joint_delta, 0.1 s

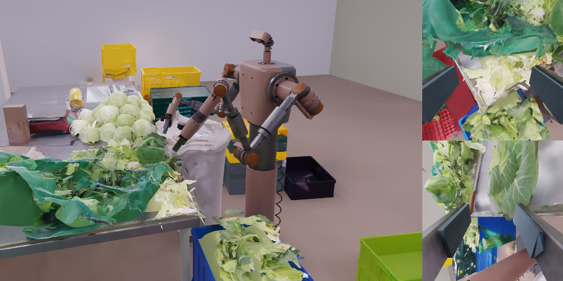R joints 102 -53 -72 -87 84 86 9, 456 -446 90, 50 67 -55, -7 -60 -80, 47. L joints -136 -84 94 -112 -32 122 10, 579 366 290, 48 -34 -81, -59 -81 -1, 77. Camera 942 1740 825, -32 -88 -34, -94 34 0

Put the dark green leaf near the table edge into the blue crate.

R459543533541534479459501 L500500500500500500500501
